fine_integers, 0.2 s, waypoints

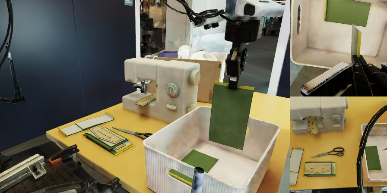R 621 -305 329, 3 2 -100, 96 28 3, 4. Camera 73 -566 493, 63 70 -33, 75 -66 0
62061,-30478,32855,18752,25105,538,362

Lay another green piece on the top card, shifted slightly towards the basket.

61357,-28257,38480,16798,26578,-18,0
